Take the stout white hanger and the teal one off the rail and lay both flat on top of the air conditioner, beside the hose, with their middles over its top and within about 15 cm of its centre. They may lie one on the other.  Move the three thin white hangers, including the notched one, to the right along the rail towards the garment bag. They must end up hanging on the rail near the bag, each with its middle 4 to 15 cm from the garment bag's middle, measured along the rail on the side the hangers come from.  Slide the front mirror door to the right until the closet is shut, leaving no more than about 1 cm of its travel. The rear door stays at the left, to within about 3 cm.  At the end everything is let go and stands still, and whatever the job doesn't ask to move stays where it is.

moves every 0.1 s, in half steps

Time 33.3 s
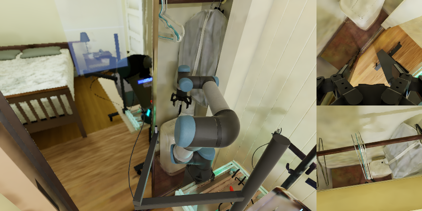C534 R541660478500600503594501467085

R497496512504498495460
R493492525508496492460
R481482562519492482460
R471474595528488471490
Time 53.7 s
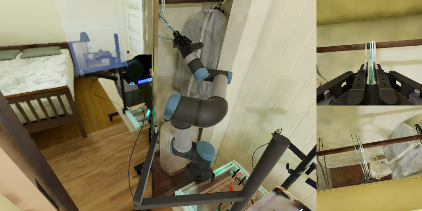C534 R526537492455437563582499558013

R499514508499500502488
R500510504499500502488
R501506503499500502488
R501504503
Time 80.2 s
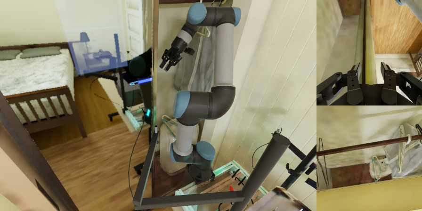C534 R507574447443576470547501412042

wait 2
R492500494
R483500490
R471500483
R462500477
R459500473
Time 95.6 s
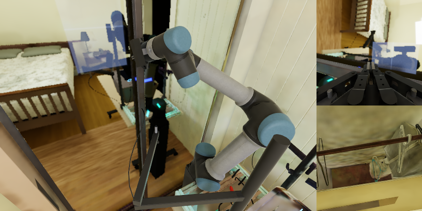C534 R473552422443539573475408530001

R499496452499500502540
R504500425498500499540
R505516415491496496540
R506530413484492491540
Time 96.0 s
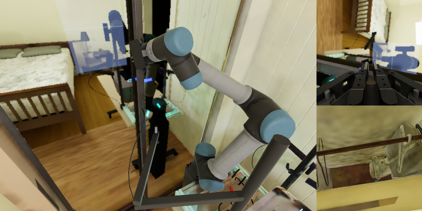C534 R473552414443540572475408531017

R504546421479488488540
R502556426473486486540
R501554439473488486540
R501548448477488488540
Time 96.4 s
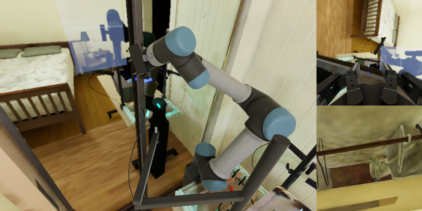C534 R473558406442550565468413538052

R503534464482492492539
R504520476489494495527
R504508486495498498513
R503502493498498499505
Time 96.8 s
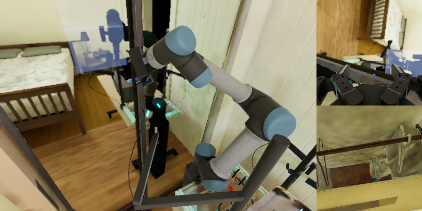C534 R473562403442555560465417542084

R502498495
R502498496
R502498496
R503498499
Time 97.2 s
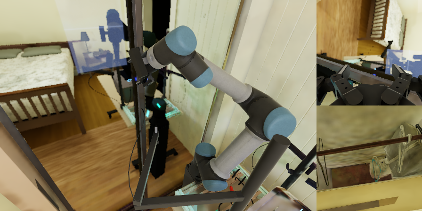C534 R473562402442555560465417542085

hold
hold
hold
hold
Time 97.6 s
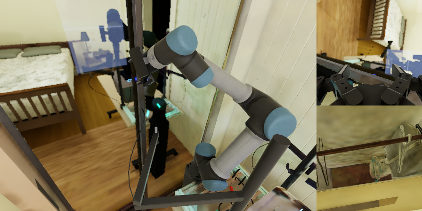C534 R473562402442555560465416542085

hold
hold
hold
hold
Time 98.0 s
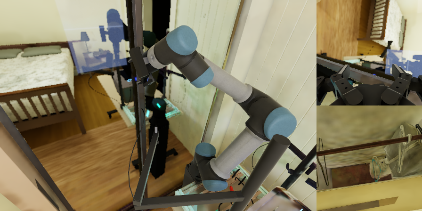C534 R473562402442555560465416542085

hold
hold
hold
hold
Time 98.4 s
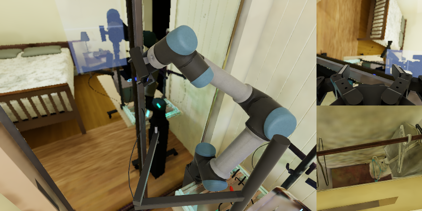C534 R473562402442555560465416542085

done
